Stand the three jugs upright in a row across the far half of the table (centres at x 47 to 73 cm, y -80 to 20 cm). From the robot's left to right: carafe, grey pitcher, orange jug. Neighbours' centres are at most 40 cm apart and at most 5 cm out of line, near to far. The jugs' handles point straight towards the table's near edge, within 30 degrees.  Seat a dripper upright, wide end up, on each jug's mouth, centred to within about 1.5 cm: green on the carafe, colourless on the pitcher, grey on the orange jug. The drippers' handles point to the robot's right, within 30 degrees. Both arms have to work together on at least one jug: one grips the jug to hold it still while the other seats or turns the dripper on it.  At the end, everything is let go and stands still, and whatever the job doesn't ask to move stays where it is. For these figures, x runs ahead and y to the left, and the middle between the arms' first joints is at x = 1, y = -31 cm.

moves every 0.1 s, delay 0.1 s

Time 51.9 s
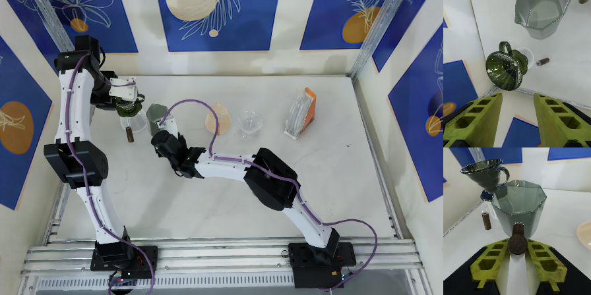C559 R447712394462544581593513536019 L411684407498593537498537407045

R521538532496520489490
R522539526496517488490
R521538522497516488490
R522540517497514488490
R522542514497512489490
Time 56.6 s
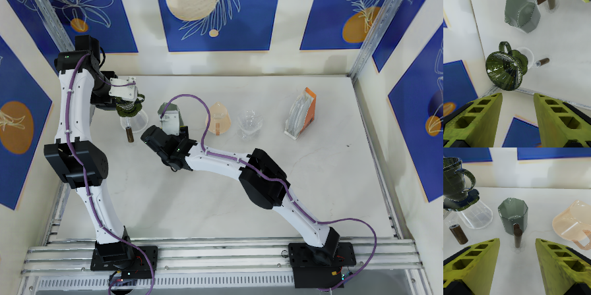C559 R454712397486549586599505513054 L411684408498593537498537407045

R501507501
R501507501
R501507501
R501507501
R501507500
R500507500
R500507500
R501507500
R500506500
R500506500
R500505500
R500504500
R500503500
hold
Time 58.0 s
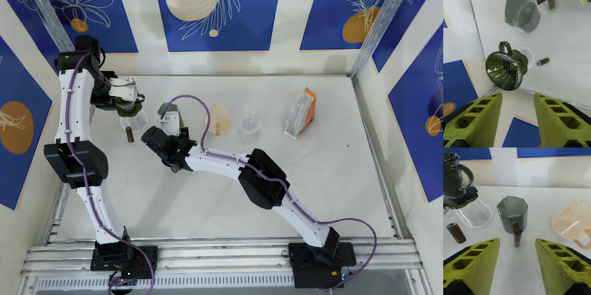C559 R454714397487549586599504513054 L411684408498593537498537407045

hold
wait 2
R510499498500502500494 L505501500502498497500
R522499496500503500494 L510502500503495494500
R533496494500505500500 L515503499506492490500
R537478495502507503500 L520494499510490487500
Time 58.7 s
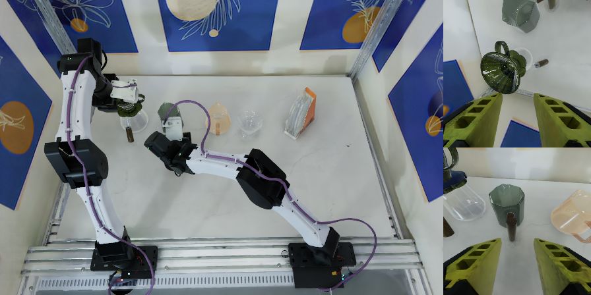C559 R461726393492555583599495512049 L411690407499594533503533406045

R536456500506509508500 L527485498515488484500
R537447504508510510500 L533479501519487482500
R540453505509510509500 L536481501521486480500
R541463504508510507500 L536484503521486479500
R542470503508510505500 L534487504521485479500
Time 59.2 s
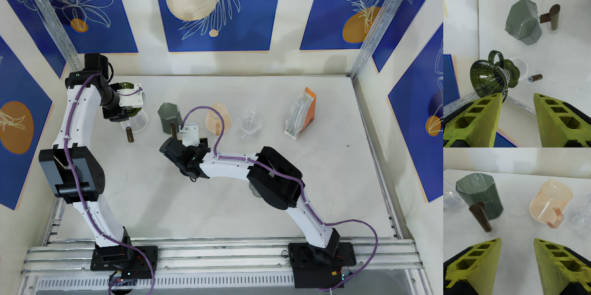C559 R474723391499554584600496505049 L418694404506591541523539411045

R541471503508511505500 L533486506521485479500
R541469503509511506500 L533486505522484479500
R541467504510511506500 L532484506522484479500
R542468504510511506500 L531484505523484478500
R541469504511511505500 L530483506523484478500
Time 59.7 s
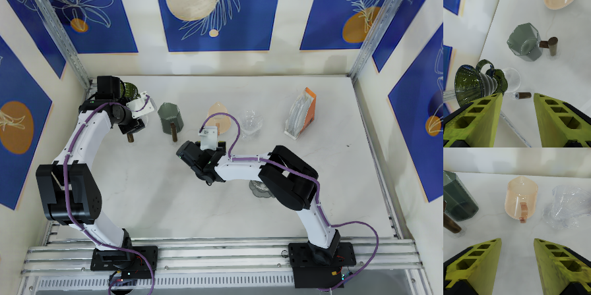C559 R493724389510551585599493493049 L428702400513581557552543426045

R541471503511511505500 L529483506523484478500
R541472503512511504500 L528482506523483479500
R540473503513510504500 L526482507523482480500
R539473503513510504500 L522482506523481480500
R533472503513509504500 L520483507523480480500
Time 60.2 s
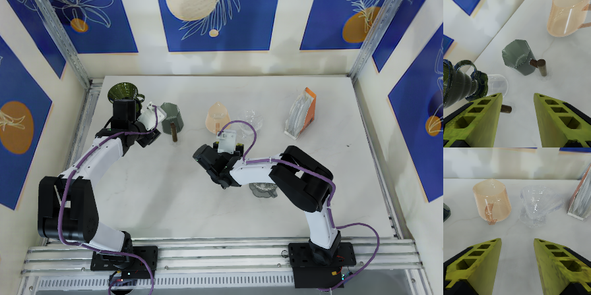C559 R508725388519546587598492483049 L438708397517571568571539442045

R527471504512508504500 L518482507524479480500
R516470505510506504500 L518482507524479480500
R509471505508504503500 L517480507525478480500
R504473505507503503500 L515479508524478479500
R504474504506502503500 L514482508524478479500
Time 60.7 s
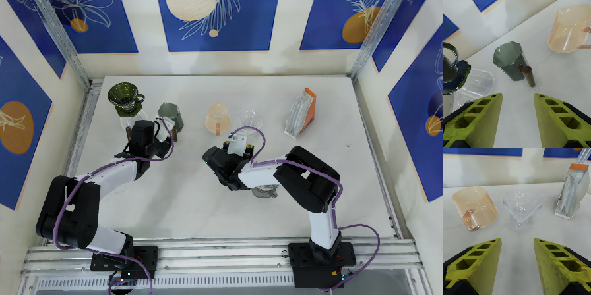C559 R515724388525540588597494476049 L447715393513558580588531464045

R504475503505502502500 L512487508521479480500
R504476503504501502500 L509491506519481482500
R503480502504501501500 L505485507516484485500
R503488502 L503481506516486487500
R501497500 L503482505515488488500
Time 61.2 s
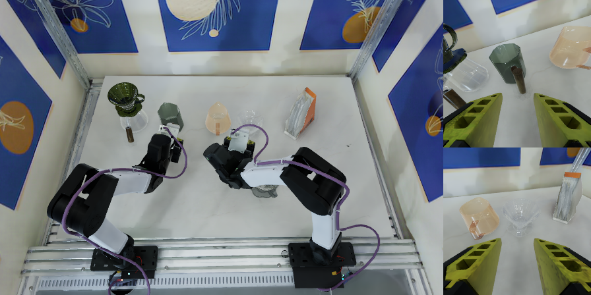C559 R516718389525536590597498474049 L452719393505546589597520485045

L503487503513490489500
R500502500 L502490502510491491500
R500502500 L502488502510492492500
R500502500 L503488501510492492500
R500502500 L504491500509492492500
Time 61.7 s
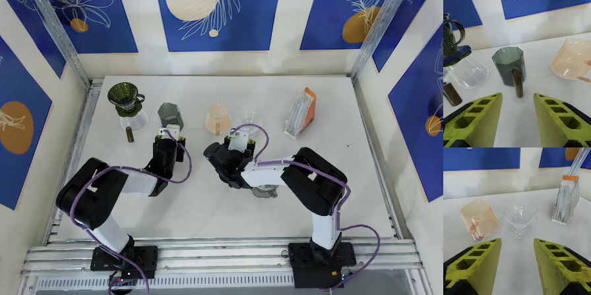C559 R516717389525535590597498474049 L454720394500539592599513495045

R500502500 L503492500508493492500
R500502500 L501490500508495494500
L499488501507496495500
L499488501506497496500
L500488501506498497500
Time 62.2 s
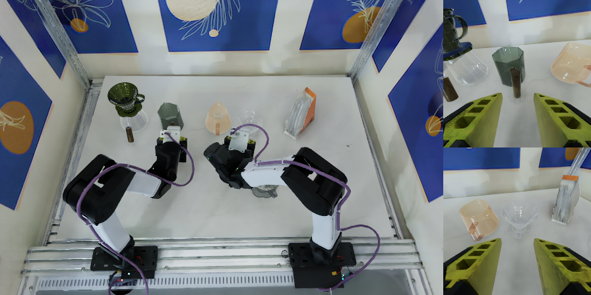C559 R516717389525536590597497474049 L454721394497536593600508500045

L500489500505498497500
L500491500504498498500
L500494500503499499500
L500495500
L500497500
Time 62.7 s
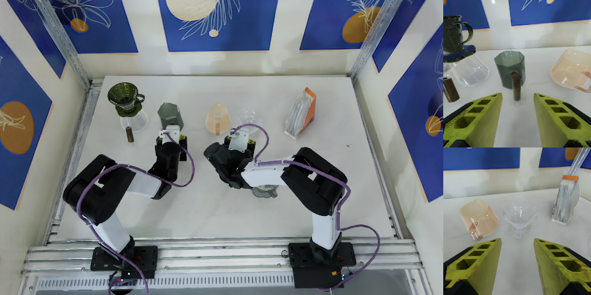C559 R516717389525536590597497474049 L454719394496532595600506502045

hold
hold
hold
L499510504
L498520509
L497530513
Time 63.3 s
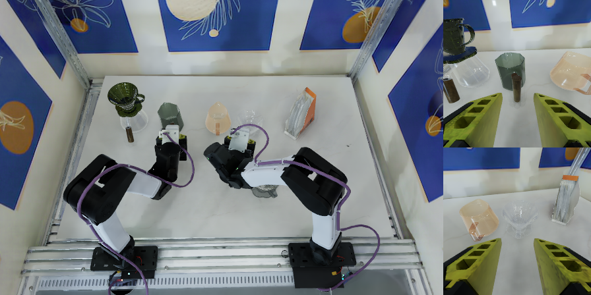C559 R516717389525535590597498474049 L455720394496531595600505503045

L497532515
L498517515
L500506520503502498500
L503499524504502498500
L503498523504502498500
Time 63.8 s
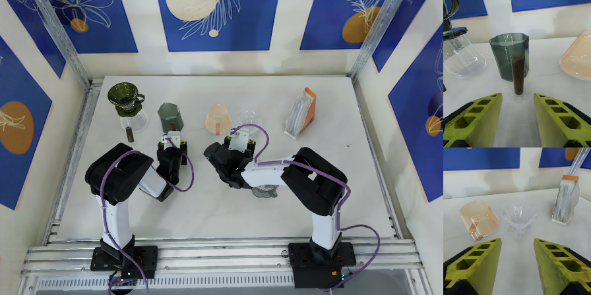C559 R516717389525535590597498474049 L453730397494533594600507504045

L502501520502503499500
L502501518501503499500
L502501518501503500500
L502501518501503500500
L502503517
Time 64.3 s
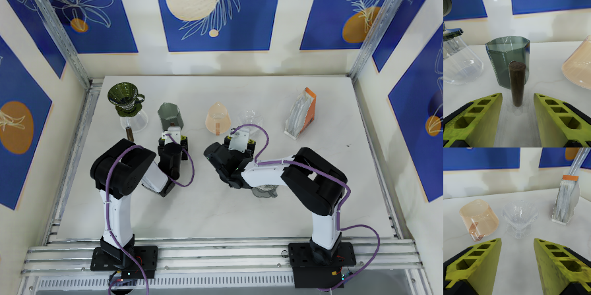C559 R516717389525535590597498474049 L453731401494532595600506504045

L501502515
L501501514
L501501514
L501502513
L501502511
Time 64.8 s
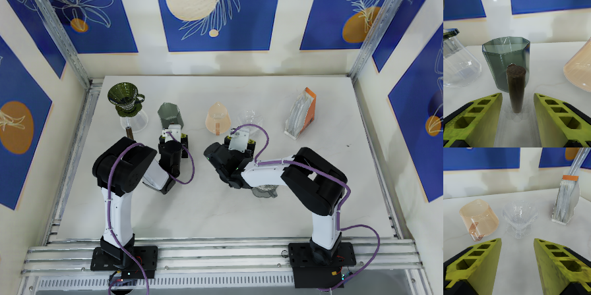C559 R516717389525535590597498474049 L453732404494532595600506504045

L501502510500503500492
L502501510500502500492
L501501510500502500483
L501501508500502500487
L501502504499502501467
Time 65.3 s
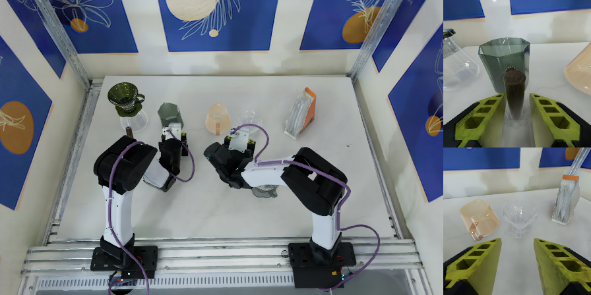C559 R516717389525536590597498474049 L453732406495531595600505504029

L501503501499501501474
L502502500499501500483
L501502500499501500483
L501502500499500500483
hold
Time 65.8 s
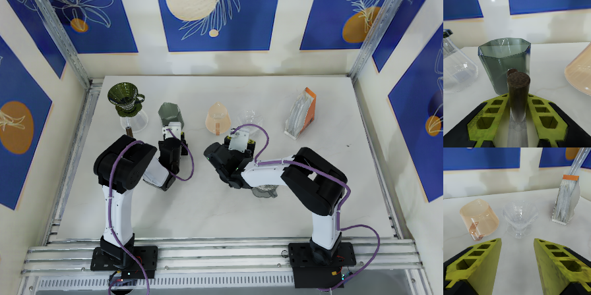C559 R516717389525536590597498474049 L453732407496531595600505502018

hold
hold
hold
hold
L500502499
L499502499
L499502499
L499502499
L499501499
L499501499
L499501499
L499502499
L499502499
L499502499
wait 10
R496509507499502501500
R492518514497503501500
R495524518498504502500
R500522520500504503500
